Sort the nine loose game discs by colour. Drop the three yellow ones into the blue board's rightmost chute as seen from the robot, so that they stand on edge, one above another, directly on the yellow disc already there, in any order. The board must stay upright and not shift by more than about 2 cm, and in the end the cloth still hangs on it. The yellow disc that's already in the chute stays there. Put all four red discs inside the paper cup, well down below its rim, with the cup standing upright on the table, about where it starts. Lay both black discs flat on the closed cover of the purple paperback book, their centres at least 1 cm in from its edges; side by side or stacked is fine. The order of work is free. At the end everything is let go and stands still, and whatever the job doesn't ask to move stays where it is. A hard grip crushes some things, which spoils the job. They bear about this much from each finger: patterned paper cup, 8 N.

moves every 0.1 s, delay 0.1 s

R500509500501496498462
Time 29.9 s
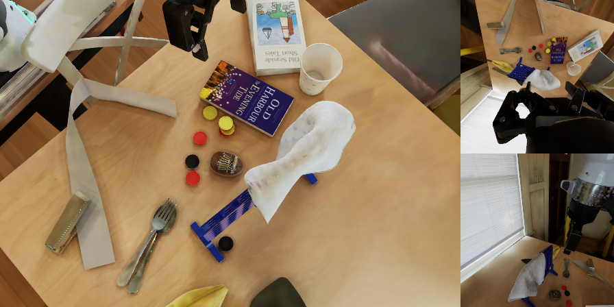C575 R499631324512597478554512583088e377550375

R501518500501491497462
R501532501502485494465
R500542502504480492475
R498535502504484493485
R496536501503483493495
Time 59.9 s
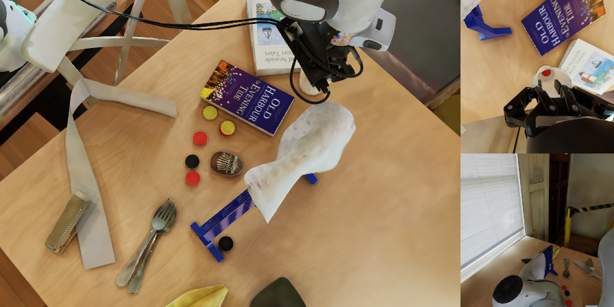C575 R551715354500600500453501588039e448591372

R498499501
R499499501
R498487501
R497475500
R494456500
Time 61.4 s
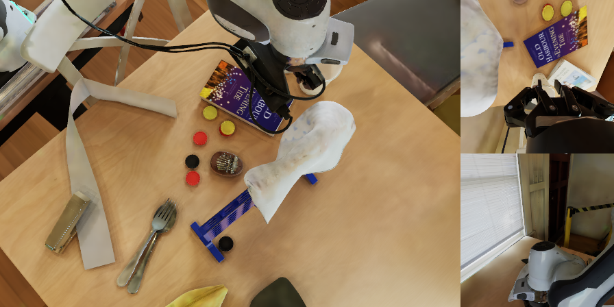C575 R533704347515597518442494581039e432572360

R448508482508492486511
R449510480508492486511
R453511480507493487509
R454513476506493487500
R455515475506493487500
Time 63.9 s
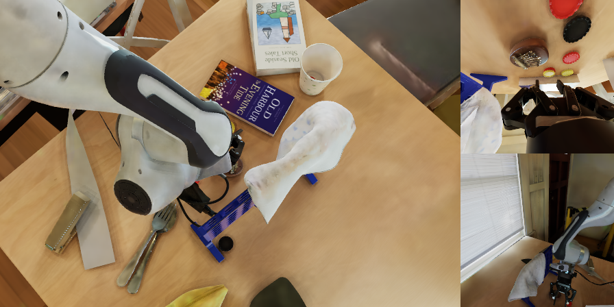C575 R502726326542571557420500560051e421580323

R493503501
R495502501
R497500500
R498500500
hold
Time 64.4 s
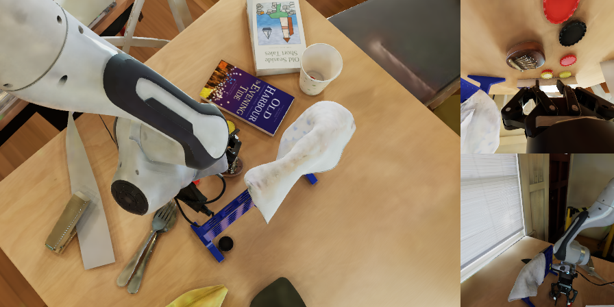C575 R500727326542570557420500560051e421581322

hold
hold
hold
hold
hold
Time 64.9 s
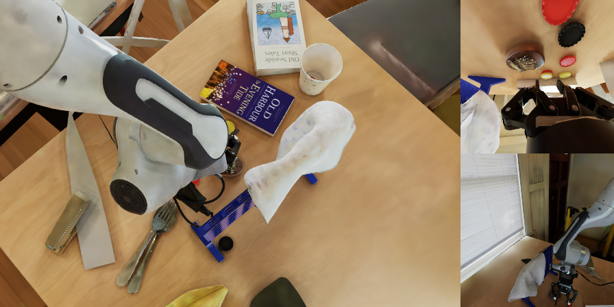C575 R500727326543571557420500560051e421581322

R500498501
R500498501
R502501502
R503504503
R504506503
R504508503
R504511502
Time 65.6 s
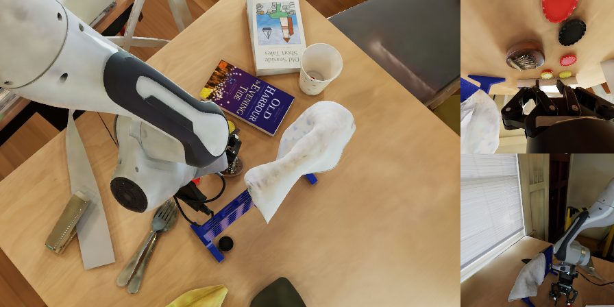C575 R500727327543571556420500560051e421580323

R503511502
R502512502e501511490
R502512501e500511489
R502511501
R501510500
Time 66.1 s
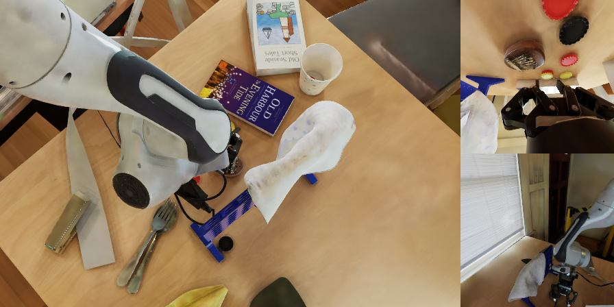C575 R501728328543572555420501560051e421581322

R501510499
R501509499
R501508499
R502508499
R502508499
R502507498
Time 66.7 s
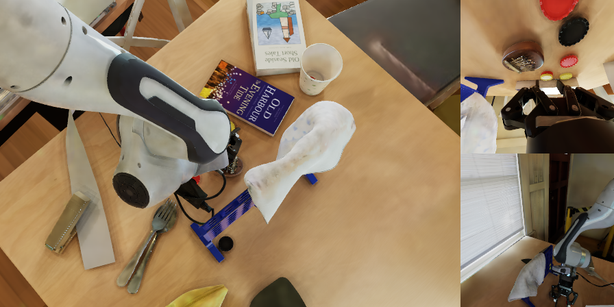C575 R500729328543571556420500561051e421582321

R502506498
R503504497
R503502498
R502500500
hold
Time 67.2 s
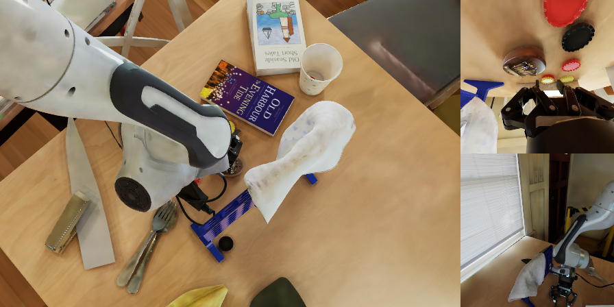C575 R501731327543571556420500560051e422584320

R499498501
R499498501
R499498500
R499498500
R499498500
R499498500
R499498500
R499498500
R499498500
R499498500
R499498500
R499498500
R499499501
R498499501
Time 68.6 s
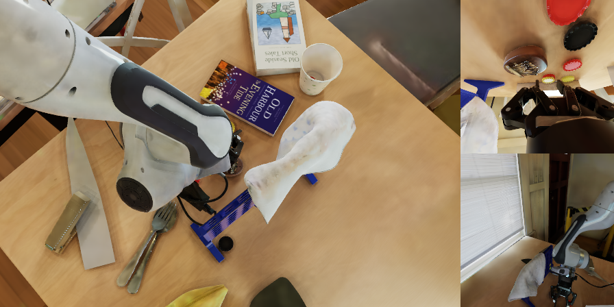C575 R501731327543571556420500560050e422584320

R498500501
R498500501
R498500501501500500460
R498500501501500500460
R498500501501500500460
R499499501500500500463
